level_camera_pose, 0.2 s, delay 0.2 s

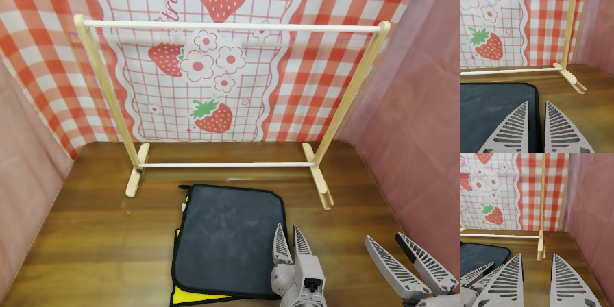R 332 443 177, -11 35 93, 99 0 12, 58. L 176 575 258, 9 34 94, 100 -1 -9, 31. Camera 609, 3 74 67, 100 -4 0
R583611294489535593599500512058 L544644314509534594600499491031

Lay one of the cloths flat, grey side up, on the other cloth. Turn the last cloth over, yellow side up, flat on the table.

L542634311509534594600499491032
